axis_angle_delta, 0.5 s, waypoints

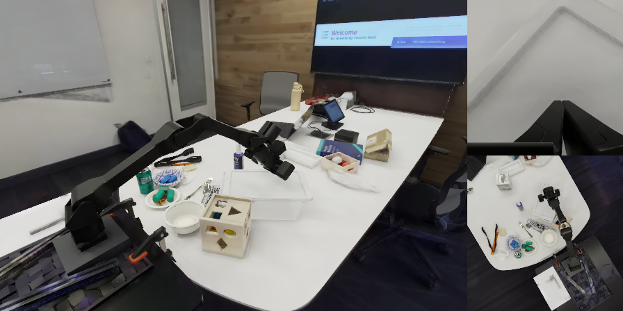R 646 -140 159, 66 -14 -74, -20 -98 0, 0. Camera -58 -579 638, 64 63 -45, 69 -72 -2

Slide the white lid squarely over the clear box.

position: 0.0 0.0 -0.5; rotation: -0.06 0.20 0.98 0.2
